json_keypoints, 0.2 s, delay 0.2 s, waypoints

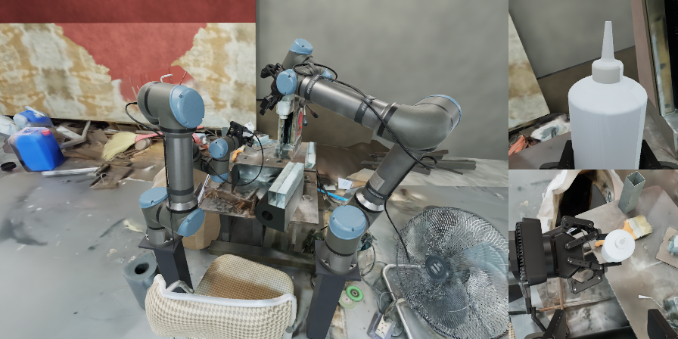R 388 -20 514, 24 44 -87, 90 -43 4, 68. L 474 86 342, 95 -23 -22, -28 -93 -23, 50. Camera -676 -146 906, 82 14 -55, 17 -99 0
{"right": {"points": [359.0, -72.1, 618.2, 348.8, -0.6, 512.8, 427.9, -38.6, 516.0]}, "left": {"points": [360.7, 114.6, 367.6, 464.5, 53.7, 333.5, 484.4, 119.1, 349.7]}}

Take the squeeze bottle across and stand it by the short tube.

{"right": {"points": [359.0, -70.9, 618.6, 349.2, -0.7, 512.2, 428.6, -38.4, 516.4]}, "left": {"points": [428.6, 248.6, 256.0, 544.2, 231.4, 224.8, 544.8, 261.9, 225.1]}}
